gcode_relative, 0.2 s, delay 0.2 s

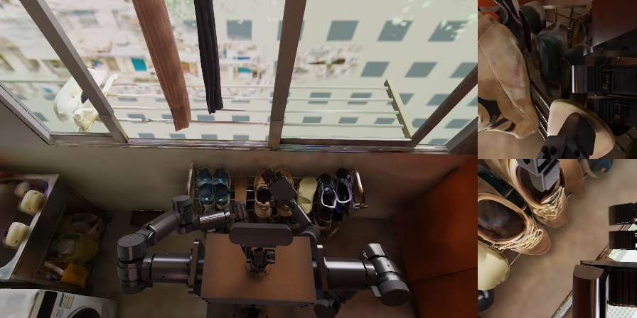R 434 -93 230, 52 7 -85, -85 -12 -52, 72, tips -59 -51 145, -79 -132 144, -55 -153 142, -5 -90 65. L 392 72 -9, 82 -57 -6, -8 0 -100, 0, tips -57 99 109, -54 108 108, -23 105 98, -11 105 33. Camera -141 36 1354, 54 4 -84, 4 -100 -2

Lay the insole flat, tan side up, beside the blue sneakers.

T1 G91 G1 X0.0 Y0.0 Z0.0 A0.0 B0.0 C0.0 S74.1
T2 G91 G1 X-0.3 Y0.2 Z0.0 A0.0 B0.0 C0.0 S55.9
T2 M100 (thumb) -0.3 -6.1 5.4
T2 M100 (index) -4.3 10.3 4.5
T2 M100 (middle) -4.9 11.2 2.4
